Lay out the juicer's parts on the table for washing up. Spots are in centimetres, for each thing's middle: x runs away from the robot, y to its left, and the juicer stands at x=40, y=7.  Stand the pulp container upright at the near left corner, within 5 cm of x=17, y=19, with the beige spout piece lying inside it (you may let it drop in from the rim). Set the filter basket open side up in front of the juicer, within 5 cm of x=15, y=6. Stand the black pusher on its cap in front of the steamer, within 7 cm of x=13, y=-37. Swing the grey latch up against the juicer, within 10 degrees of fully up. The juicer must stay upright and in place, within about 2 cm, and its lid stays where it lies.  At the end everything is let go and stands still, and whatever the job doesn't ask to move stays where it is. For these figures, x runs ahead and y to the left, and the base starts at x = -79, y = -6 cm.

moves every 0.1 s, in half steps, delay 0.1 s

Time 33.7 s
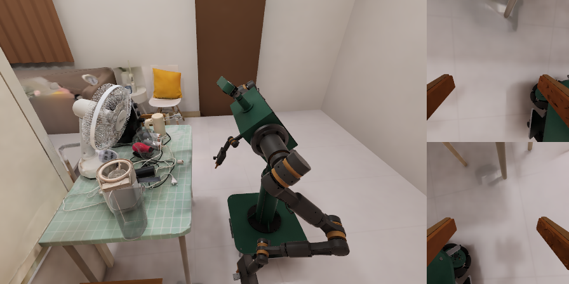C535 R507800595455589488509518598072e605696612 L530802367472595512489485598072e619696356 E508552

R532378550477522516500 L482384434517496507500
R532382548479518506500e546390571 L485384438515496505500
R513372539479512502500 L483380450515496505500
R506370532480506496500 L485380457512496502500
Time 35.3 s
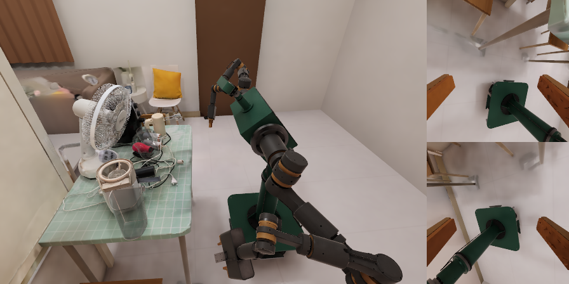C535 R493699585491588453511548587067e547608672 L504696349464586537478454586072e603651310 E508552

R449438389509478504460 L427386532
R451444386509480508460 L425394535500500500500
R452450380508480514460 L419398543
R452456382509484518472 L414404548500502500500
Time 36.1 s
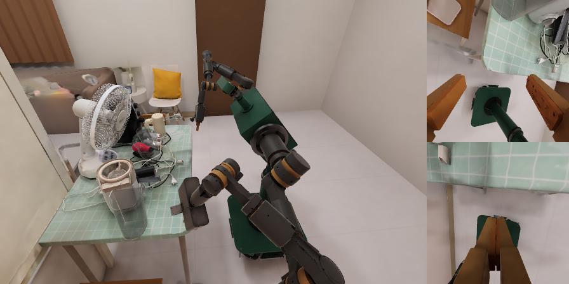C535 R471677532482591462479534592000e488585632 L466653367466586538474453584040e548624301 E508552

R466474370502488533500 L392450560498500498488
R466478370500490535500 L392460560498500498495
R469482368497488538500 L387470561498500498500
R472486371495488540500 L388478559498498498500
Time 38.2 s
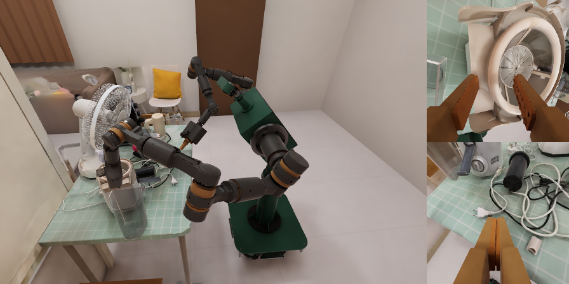C535 R455668474440563451450518585000e474583571 L398651402467587537469453583029e492601345 E508552

L495518505
L500506502
hold
hold
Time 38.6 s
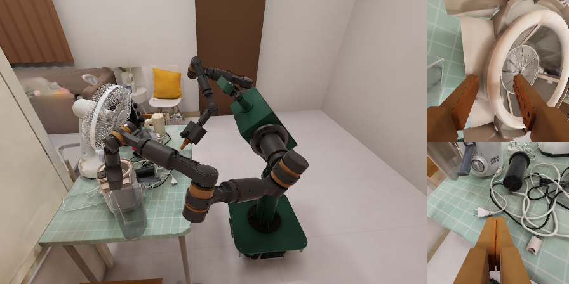C535 R455668474440563451450518585000e474583571 L397654403467587537469453583029e491603346 E508552

L500498500500502502471
L500498500500502500471
L500500500500500500480
L500500500500500502489
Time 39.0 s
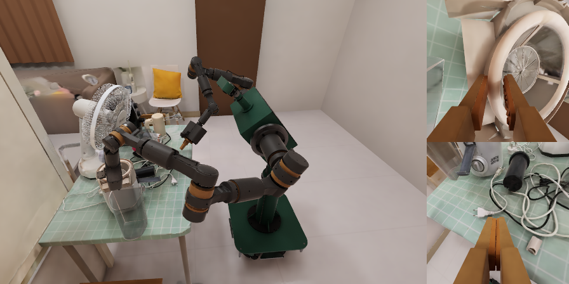C535 R455668474440563451450518585000e474583571 L397654403467587536470454583012e491603346 E508552

L502500500500500500489
L500498500500500500489
L500484500
L500468500
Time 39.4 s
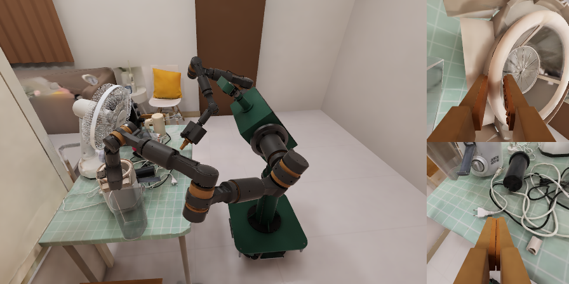C535 R455668473440563451450518585000e473583571 L398654403467587536469454583012e491602347 E508552

L500456500
L500448500
L500446500
L500446502
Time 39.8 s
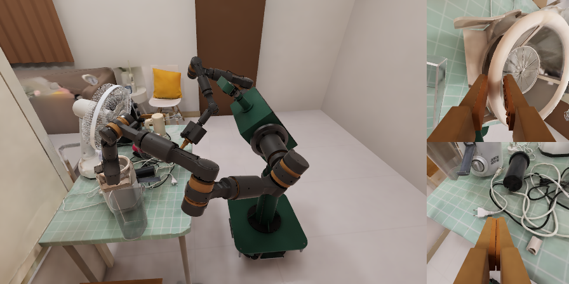C535 R455668473440563451450518585000e473583571 L397644403467587536469454583012e491599349 E508552

L500468502
L500490502
hold
hold
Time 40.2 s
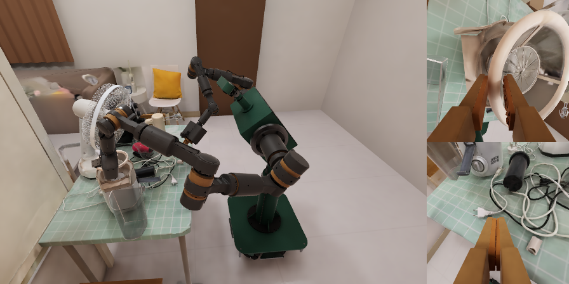C535 R455668473440563451450518585000e473583571 L397640403467587536469454583012e492596349 E508552

L528498501
L557496502
L589490501498500500490
L613488504496500497490
L621494505
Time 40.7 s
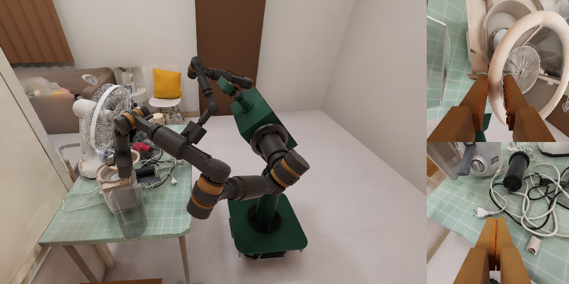C535 R455668474440563451450518585000e474583571 L416640405469589535469456584012e500594339 E508552

L621502505498500500490
L621514507
L618522509
L616536510
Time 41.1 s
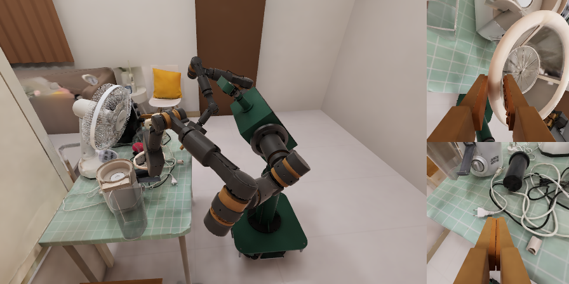C535 R455668474440563451450518585000e473583571 L442643407469589534468457585012e513593326 E508552

L612544512
L598562511
L587578511
L554602507
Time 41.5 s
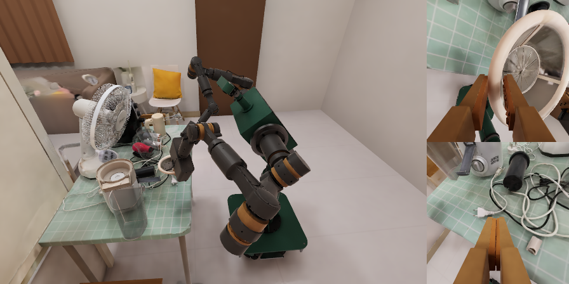C535 R455668474440563451450518585000e473583571 L463655410468588534469456584012e520598318 E508552

L524618504
L505620505
L493616503
L483596503
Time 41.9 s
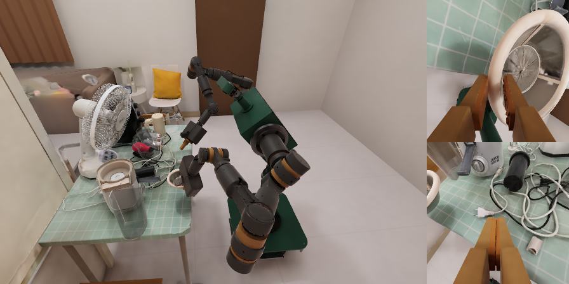C535 R456668473440563451450518585000e473583570 L464679411467588534469456584012e518607316 E508552

L475576502
L473556501
L479544502
L489532502
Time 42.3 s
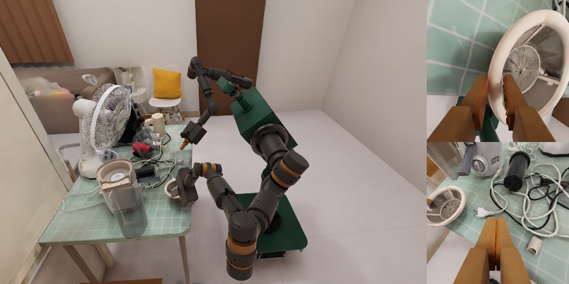C535 R456668473440563451450518585000e473583570 L460691411468589534469456584012e513614316 E508552

L498524502
L500512500
hold
L500500500498500500517
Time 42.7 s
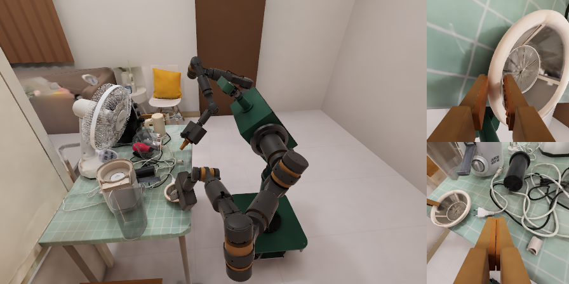C535 R456668473440563451450518585000e473583570 L459696411469589534468457585012e511616317 E508552

L500500500498500500517
L500500502500500500512
hold
hold
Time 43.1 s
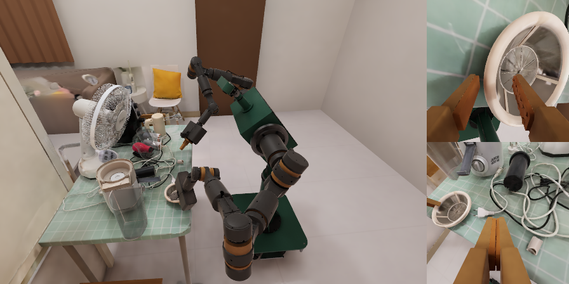C535 R456668473440563451450518585000e473583570 L459696411469589533469457585028e512615317 E508552

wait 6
L508474491
L513452482
L495424485
L480406488
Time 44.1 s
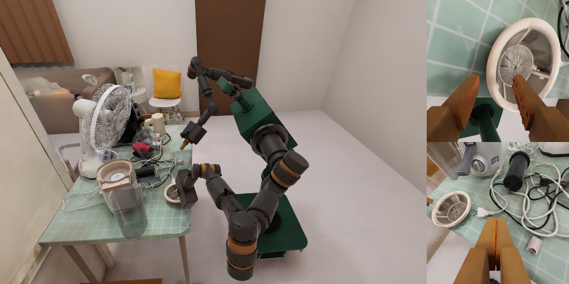C535 R456668473440563451450518585000e473583571 L460689409470589533468458585028e514611317 E508552

L458394497
L443392502
L438392505
L440392506
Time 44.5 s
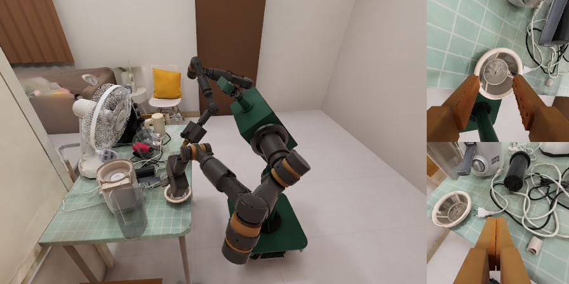C535 R456668473440563451450518585000e473583570 L450666408470589533468458585028e515598322 E508552

L432404508496500501500
L417412510493498503500
L404434515487498504472
L397452518483498505472
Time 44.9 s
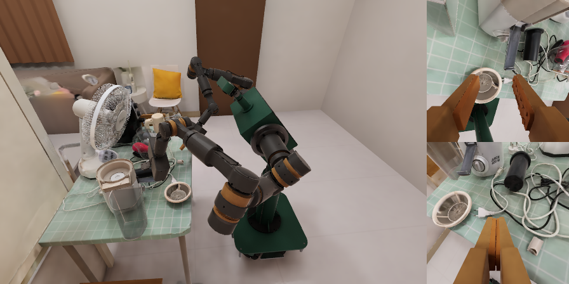C535 R456668473440563451449518584000e473583570 L435649409468590529467461586024e510589332 E508552

R491506480499502506500 L390472525479498504481
R483514458498502512500 L386490524477496504493
R478524441497500516500 L388504524477496504500
R473526434495500517500 L390510525477498502500
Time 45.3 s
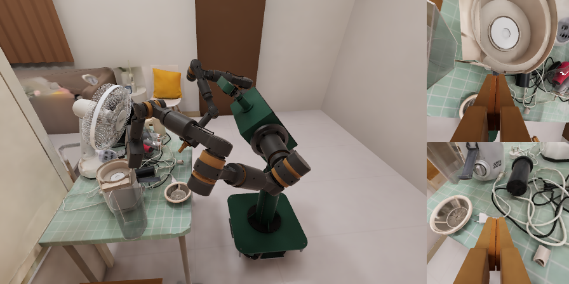C535 R452671466435557451449515585000e473588562 L407642413463592512466475591000e495585358 E508552

R474530432495500517500 L414536517482498501500
R474528432497500518500 L439560511489498502500
R474528430497500518500 L464568500
R476528431495502517500 L480566497
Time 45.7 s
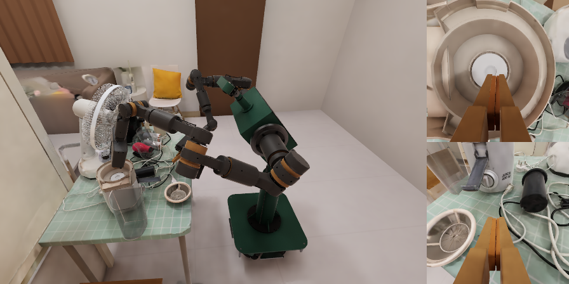C535 R446675454428547450448512585000e473597549 L393651417462593504466483592000e486590375 E508552

R474528430495502519500 L492536497
R476528429495500519500 L500510498
R478524439495500515500
R481522448498500514500
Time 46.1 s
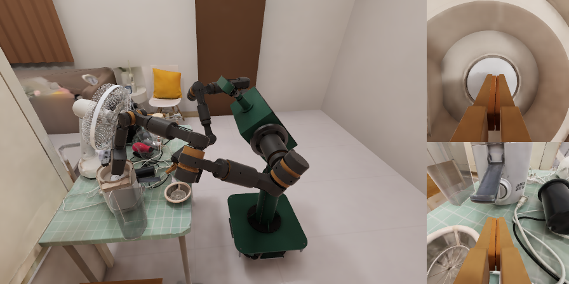C535 R440681439421535449448508585000e476609536 L392658416463593503466484593000e484594375 E508552

R491512472499500508500
R499502494
hold
hold
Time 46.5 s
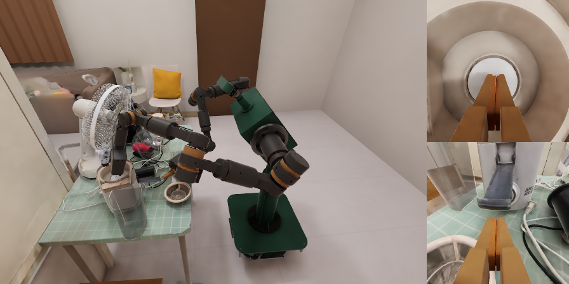C535 R437683434420530449448506585000e478615531 L392658416463593503466484593000e484594374 E508552

R485510491 L500510498
R473518483 L498520498
R469522482 L502524500
R469522482 L506522501
R472516485 L510520502
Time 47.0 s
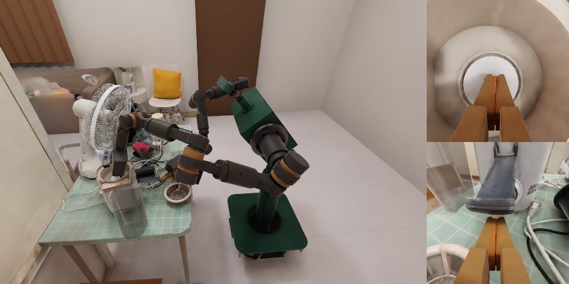C535 R432686431420530449448507585000e478618530 L392660416462593503466483593000e484594373 E508552

R476510486 L511520504
R491490492 L506514501
R506476499 L504510499
R509460504 L504510499
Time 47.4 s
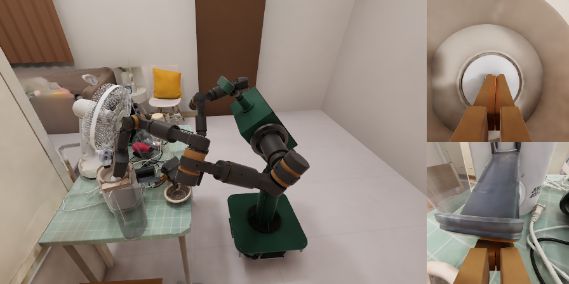C535 R429687429420531449448506585000e479620529 L392661416460592504466482592000e485594372 E508552

R508446503 L502510498
R500438500 L502510500
R492438497 L504510501
R485438493 L504510501
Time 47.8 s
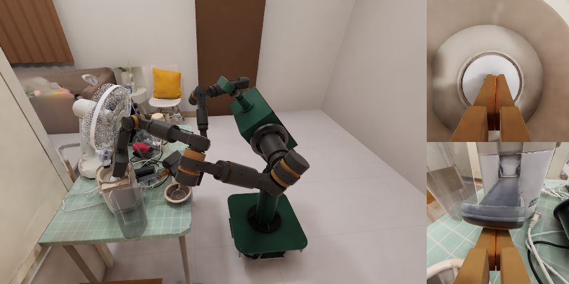C535 R431675429421532448447507585000e479610531 L391660416459591503466482592000e485594371 E508552

R477440492 L504510501
R467444490 L504510501
R459448489 L504512501
R451458487e495500507 L504512503
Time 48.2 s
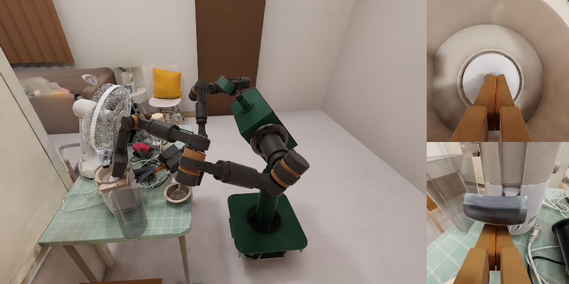C535 R428666426422532447446507584000e480605532 L391660415459591503466482592000e485594371 E508552

R446464484e493508503 L506512503
R451478487 L506512503
R459488491 L504512501
R469496492 L504514501
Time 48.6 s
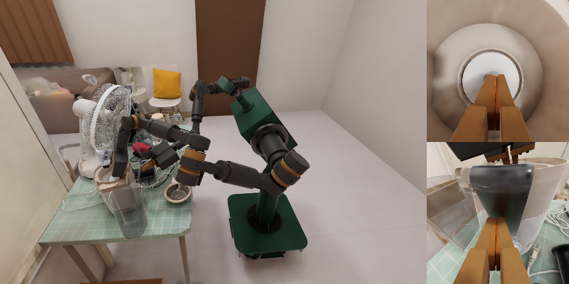C535 R418658422421531447446507584000e480605532 L391660415459591503466482592000e485593371 E508552

R474500495 L506514503
R484502499 L506514503
R492502501 L504514503
R519498518500502498500 L496502499
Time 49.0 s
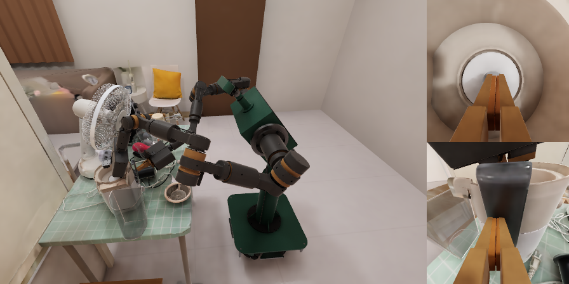C535 R415657421421531447446507584000e480606532 L391660415459591503466482592000e485594372 E508552

R543492534 L491492496
R550512560503508494540 L492472499
R551540580508514491540 L496454499
R539570586510520490540 L500438498498502498500
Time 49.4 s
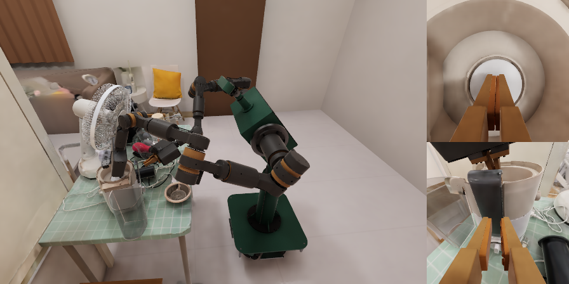C535 R423659434418534454453506588019e479601536 L392656414463593502465484592000e485593373 E508552

R525588590510524488540 L503424492
R521596589511526486540 L523446461496510501536
R521596589511526486530 L544472427494516501536
R518578570510520490519 L553488404492518499529
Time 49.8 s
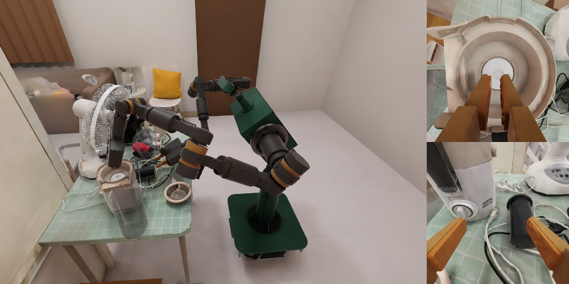C535 R427675452414543472470503595059e478602537 L395645410463593502471486595013e488589371 E508552

R513562551508514491508 L557500394490518498517
R508532526503506494500 L559506397492518499506
R501508504 L559506397492518499500
L559504397490518498500
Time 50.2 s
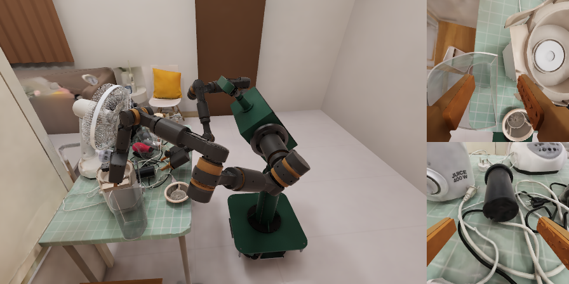C535 R429685461415549481478500598072e477606537 L408645388465594501485494599036e498587348 E508552

L558504399490518500500
L547504419494516501500
L535504439496512499500
L518504467
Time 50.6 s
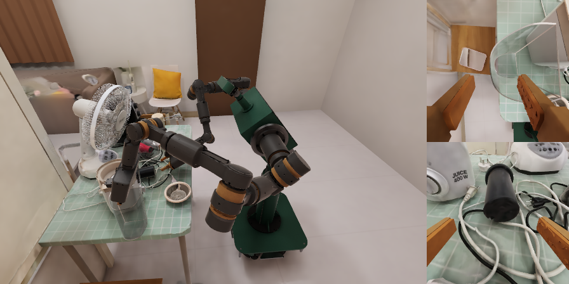C535 R429685460415549481478500598072e477606537 L419645369465594499498500600036e509590331 E508552

L503502492
hold
hold
L500504500
L500504500
hold
hold
R500504502
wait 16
L496500524498516498516
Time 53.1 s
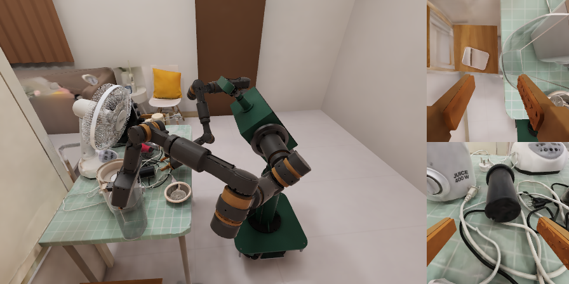C535 R429685460415549481478500597072e476606536 L421645366465594499499500600036e511590329 E508552

L491496549496534497516
L488492565496542497508
L488492569496546497500
L487492573496548497500
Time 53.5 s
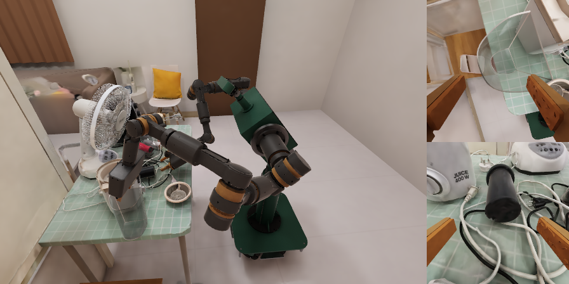C535 R429685460415549480478500597072e476606536 L419643378467594507529503596053e506589335 E508552

L486494575496548497500
L486498575494548497500
L487502573494548497500
L486504577496550497500
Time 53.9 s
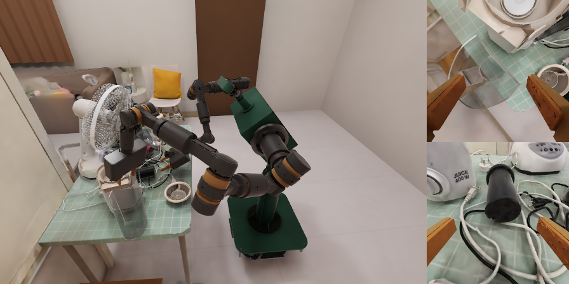C535 R429685460415549480478500597072e476606536 L416641392472595514559505581053e500589343 E508552

L486506577496548497500
L485512581497548495500
L487514581495550495500
L489516573496544497500
